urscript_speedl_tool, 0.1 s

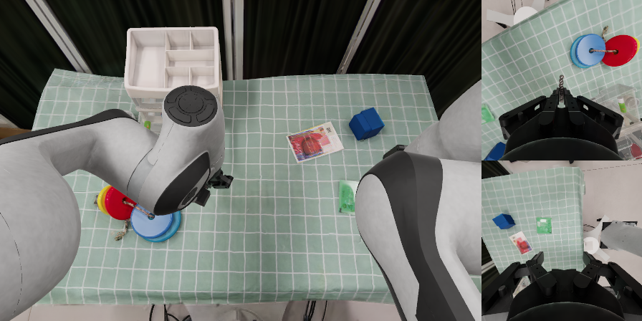R 244 533 138, 0 100 -3, -10 -3 -99, 85. L -77 687 235, -4 100 2, -91 -5 41, 9. Camera 834, 0 92 38, 100 0 0

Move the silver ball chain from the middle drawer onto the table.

speedl(in_tool([0.000, 0.000, 0.000, 0.00, 0.00, 0.00]), a=5) # right
rq_move(0) # right
speedl(in_tool([0.021, -0.051, 0.026, 0.00, 0.00, 0.00]), a=5) # left
rq_move(255) # left
